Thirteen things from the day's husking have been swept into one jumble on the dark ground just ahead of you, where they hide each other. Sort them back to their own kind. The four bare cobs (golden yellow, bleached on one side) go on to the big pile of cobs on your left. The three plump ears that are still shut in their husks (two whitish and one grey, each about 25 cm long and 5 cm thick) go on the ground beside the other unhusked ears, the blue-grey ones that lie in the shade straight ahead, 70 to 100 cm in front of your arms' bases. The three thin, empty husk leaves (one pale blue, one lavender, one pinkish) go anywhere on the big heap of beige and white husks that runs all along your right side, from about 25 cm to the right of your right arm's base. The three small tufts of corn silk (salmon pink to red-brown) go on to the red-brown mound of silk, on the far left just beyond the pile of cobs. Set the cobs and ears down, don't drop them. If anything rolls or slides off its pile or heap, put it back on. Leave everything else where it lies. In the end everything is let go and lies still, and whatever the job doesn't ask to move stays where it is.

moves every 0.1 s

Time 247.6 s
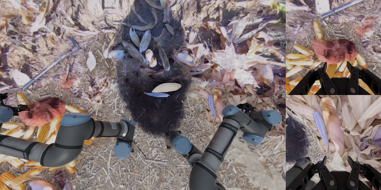C580 R667735247498600492599501484078 L308734260500600500591500542074

R493477499492501512509
R494479499493501511509
R495484499495500508500
R497490499497500505500
R499494500499500503500
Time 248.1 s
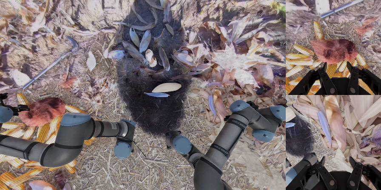C580 R666730247488598485598509483087 L308734260500600500591500542074

R500497500
hold
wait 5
R499500501
R499501504499501499500
R497502509499502499500
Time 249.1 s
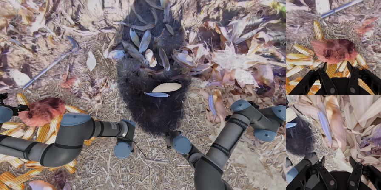C580 R666729247487598485598510483087 L308734260500600500591500542074

R496504515499504498500
R494506522498505497500
R491508528498507496500
R488510535498508495500
R485512541498510495500
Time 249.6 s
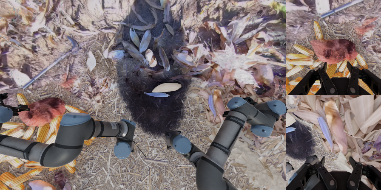C580 R664730254489598485597507477087 L308734260500600500591500542074

R481514546498511494500
R477515551498513494500
R473516555499514493500
R468517558499515492500
R463518561499516492500
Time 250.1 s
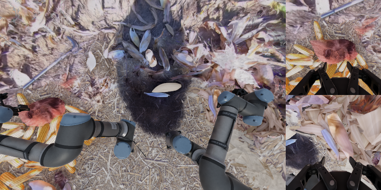C580 R657735269494599484593500464087 L308734260500600500591500542074

R457519563500517491500
R452520564500518491500
R446521564501518491500
R441521563502519491500
R435522561503519491500
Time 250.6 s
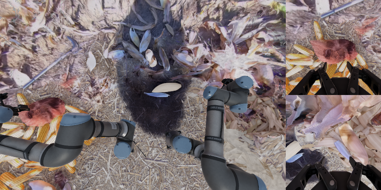C580 R642740289500599485585492447087 L308734260500600500591500542074

R430522559503520492500
R425522556504520492500
R421522552504521493500
R418522548505521493500
R415522543505521493500
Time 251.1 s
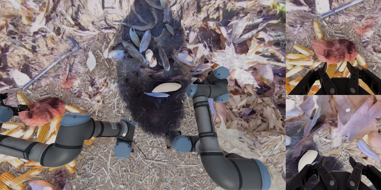C580 R620747305505599489571488430087 L308734260500600500591500542074

R413522538506520494500
R412522533506520494500
R412521528506520495500
R412520523507519496500
R414520518507519497500
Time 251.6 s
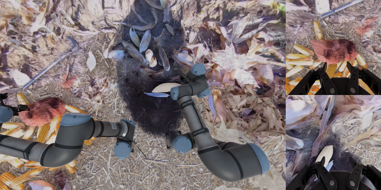C580 R593753315509599494554490417087 L308734260500600500591500542074

R416519513507518497500
R419518508506517498500
R423517504506516499500
R428516501506515499500
R433515498505514499500
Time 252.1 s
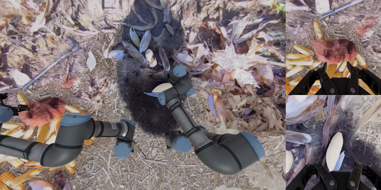C580 R570758318510599499538495408087 L308734260500600500591500542074

R439513496505513500500
R446512495504511500500
R453510494504510500500
R461509494503508500500
R470507495502506500500
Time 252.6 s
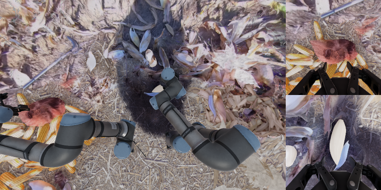C580 R554761317510599502528499404087 L308734260500600500591500542074

R479505496502505500500
R487504497501503500500
R493503498
R496502499
R498502499
